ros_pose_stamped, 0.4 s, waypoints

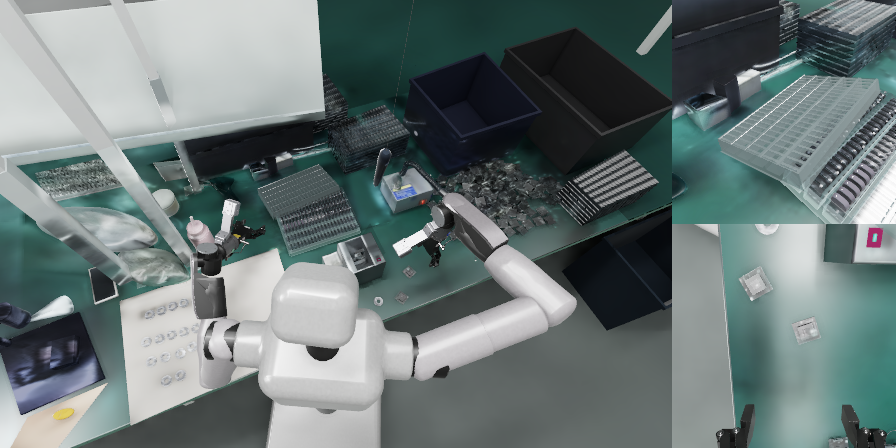R 380 -298 200, 1 0 -100, 90 44 1, 70. L 469 304 152, 79 -25 -56, -29 -96 2, 70. Camera -176 -31 1298, 51 3 -86, 8 -100 1
right_pose: {position: {x: 0.3800, y: -0.2981, z: 0.2004}, orientation: {x: 0.527, y: 0.850, z: 0.002, w: 0.003}}
right_gripper: {position: 0.0698}
left_pose: {position: {x: 0.4693, y: 0.3041, z: 0.1519}, orientation: {x: 0.875, y: -0.127, z: 0.461, w: 0.078}}
left_gripper: {position: 0.0704}

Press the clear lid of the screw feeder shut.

right_pose: {position: {x: 0.4176, y: -0.1552, z: 0.2038}, orientation: {x: 0.527, y: 0.850, z: 0.002, w: 0.003}}
right_gripper: {position: 0.0704}
